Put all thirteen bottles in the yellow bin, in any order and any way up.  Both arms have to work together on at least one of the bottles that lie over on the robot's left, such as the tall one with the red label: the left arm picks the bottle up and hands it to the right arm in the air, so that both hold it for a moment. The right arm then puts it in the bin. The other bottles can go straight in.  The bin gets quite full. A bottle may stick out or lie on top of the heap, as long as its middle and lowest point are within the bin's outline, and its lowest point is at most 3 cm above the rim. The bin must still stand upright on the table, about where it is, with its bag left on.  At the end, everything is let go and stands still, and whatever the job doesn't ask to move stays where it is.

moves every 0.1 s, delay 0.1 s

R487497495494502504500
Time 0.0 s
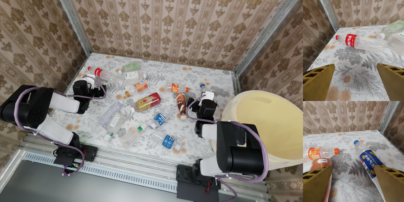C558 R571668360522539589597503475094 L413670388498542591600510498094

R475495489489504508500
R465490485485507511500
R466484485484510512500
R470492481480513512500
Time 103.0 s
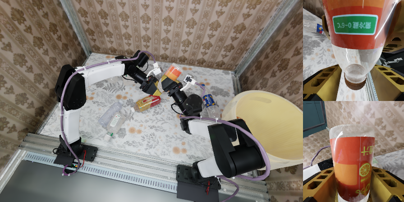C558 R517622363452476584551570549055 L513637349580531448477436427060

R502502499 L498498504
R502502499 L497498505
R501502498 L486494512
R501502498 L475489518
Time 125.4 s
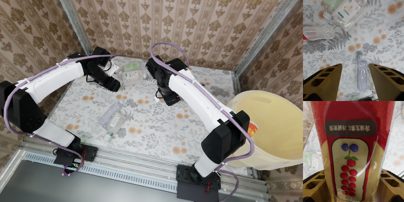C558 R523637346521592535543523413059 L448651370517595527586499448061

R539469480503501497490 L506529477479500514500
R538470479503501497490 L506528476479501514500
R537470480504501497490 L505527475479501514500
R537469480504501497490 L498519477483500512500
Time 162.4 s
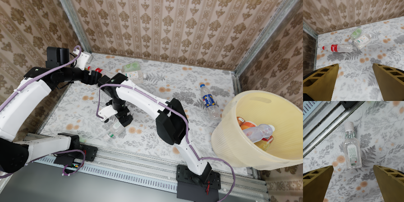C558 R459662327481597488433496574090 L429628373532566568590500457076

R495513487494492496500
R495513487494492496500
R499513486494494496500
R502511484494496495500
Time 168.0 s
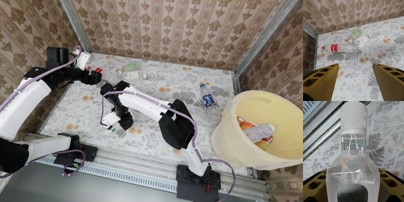C558 R463666321483598488432497574054 L429628373532566568590500457076

R502504500
R500503500
R499502500
hold
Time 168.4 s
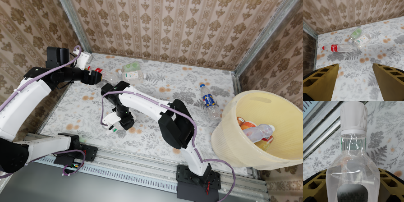C558 R464667321485598488433499574054 L429628373532566568590500457076

hold
hold
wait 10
R509492500499508503490 L503508511498504503477
R519484501497516504490 L506515522495507507477
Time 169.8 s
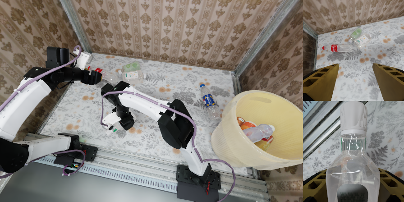C558 R464667321485598488433499574054 L429628373532566568590500457071

R528477500496524506490 L509520531493511510488
R528463502498528510490 L511519533493513511500
R525455501500529514490 L510518531494514512500
R522456501500529514490 L510520528493515512500
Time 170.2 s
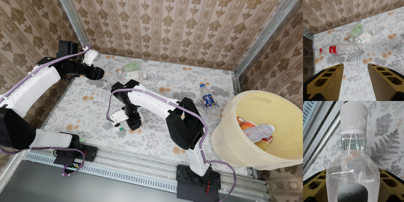C558 R475665322485598485450505586054 L431635384531574560587504451054

R522461500499529514490 L511523526492516513500
R522465500499529513490 L511526525491516513500
R523467500499529513490 L512527524490516513500
R523465500499529513490 L511528523490515514500
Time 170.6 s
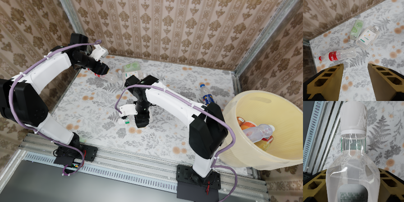C558 R485656322474596490476504597054 L434641396530580551579509440054

R523465501499529513490 L510529522490515514500
R523465501499529513490 L509530521489515515500
R524467499499529513490 L508531520489515515500
R525468498499529513490 L507532519489515515500
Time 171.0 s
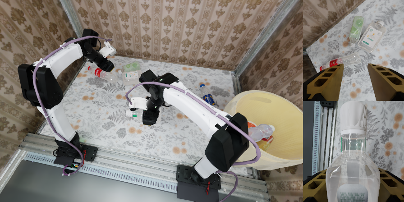C558 R495648322466594496505506600054 L438647408526586543569514429054

R524470497499527512490 L506533515489515514500
R521473498500524511490 L505531510489514513500
R517477497499520510490 L504528505489512512500
R509484495499513508490 L502521496490509509500
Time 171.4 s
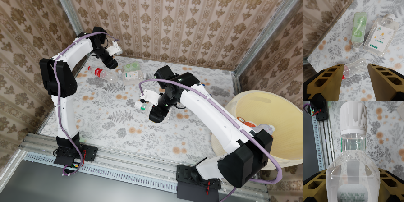C558 R503640323459591506531508595054 L441654419521591536559518421054

R507486495500511507490 L501520494491507508500
R506488494500509506490 L500519493491507507500
R508487494501509506490 L501520496492506507500
R508486495501509506490 L502521495492506506500
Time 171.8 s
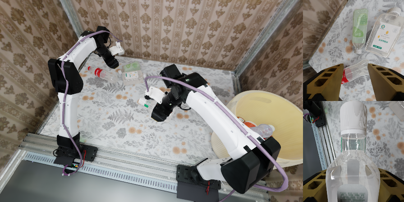C558 R506638323457590509541511590054 L441656422519592533553519418054

R507487495501508506490 L502521493492506506500
R506488495501507506490 L502519493492505506500
R505488495502507506490 L502518494493505506500
R505488495502506506490 L502519494492505506500
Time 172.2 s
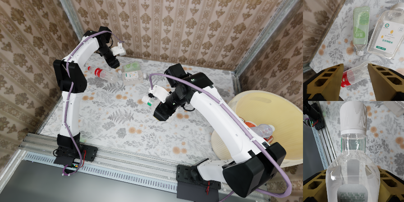C558 R509637323457589511548512587054 L442659425517593532550520416054

R503489495502505506490 L501518491492504505500
R501491495502503505490 L500517489492503504500
R499492495503502505490 L499516485492503504500
R499493495503501504490 L500514486493503503500
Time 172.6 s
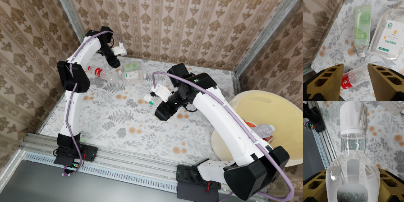C558 R510635323456589512551514585054 L443660426516594531548520415054

R499493495503501504490 L500514487493502503500
R498492496503500504490 L500514487493502503500
R498492497503500504490 L500514488493502503500
R498494500503500503490 L499512490494501502500
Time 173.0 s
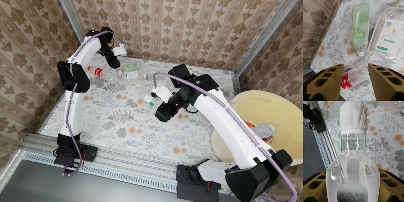C558 R511635322455588513552514584054 L443660425515594530547520414054

R498498502 L499511494496501502500
R498500504 L498507497
R498500504 L499504499
R498499504
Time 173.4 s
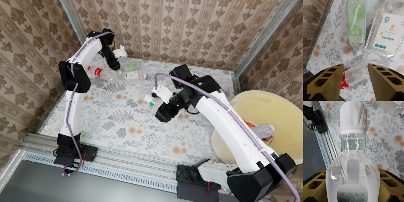C558 R511634321453587514552514584054 L443663423514596526545517413054

R499499503
R499499502
hold
hold
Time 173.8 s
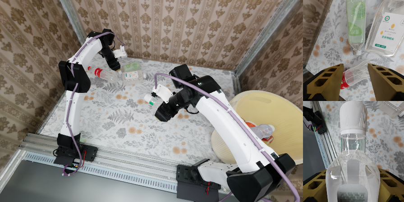C558 R510634322453587515552513585054 L443663423514596526545517413054

R510493501499508502490
R521486501498516504490
R530479500498523506490
R533476496497526507490
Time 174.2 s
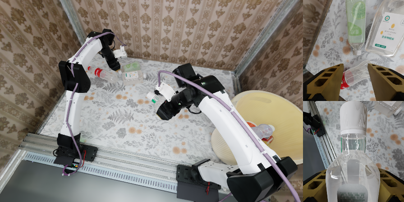C558 R514632324452586520559514579054 L443663423514596525545517413054

R532477492495526508490
R532478491493526508490
R531478492493526508490
R530476492494526508490
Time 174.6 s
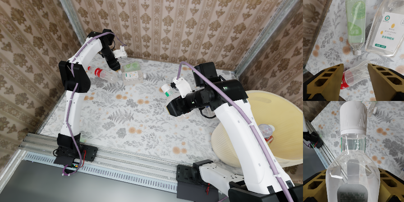C558 R524625324453582532578521559054 L443663423513596525545517412054

R530474492495526509490
R530474491495526509490
R530474491495526509490
R528475491495525509490
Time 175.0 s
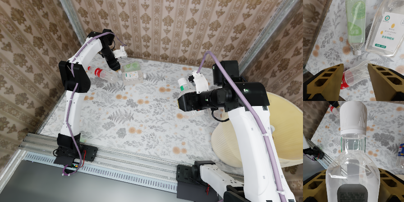C558 R535618324458580543589529534054 L443663423513596525545517412054

R528476491496525509490
R528477490496526509490
R528477490496526510490
R528477490496526510490
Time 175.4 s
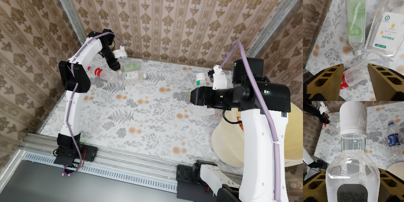C558 R546611324465577553593537507054 L443663423513596525545517412054

R527478491496525510490
R527481492496525510490
R528484493495525511490
R529487495495525512490
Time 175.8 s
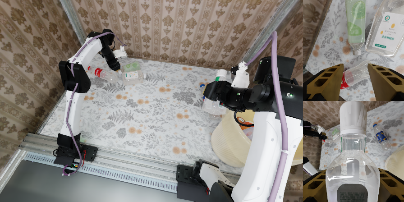C558 R556604323476574562588544482054 L443663423513596525545517412054

R530489495495524513490
R529491495496524513490
R530493495497524513490
R529495495497524514490
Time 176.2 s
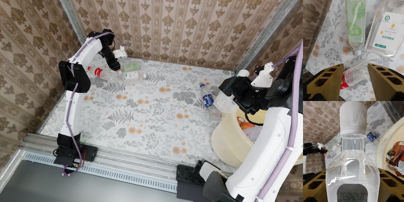C558 R567600322486573567574552458054 L443663423513596525545517412054

R531497495497524515490
R532498496498524515490
R533501496497523515490
R533502496497523516490
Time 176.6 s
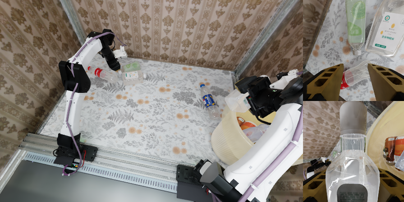C558 R579599321496573568553560440054 L443663423513596525545517412054

R533505495497523516490
R533508494497523517490
R532512493496522517490
R532516494495522518490
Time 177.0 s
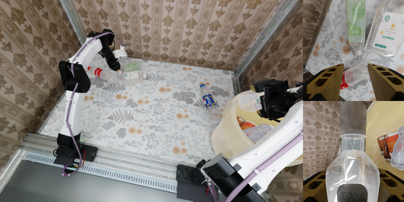C558 R590601319502574567527564428054 L443663423513596525545517412054

R530522495493521518490
R529526495493521518490
R527533495492522518490
R527539495490523517490
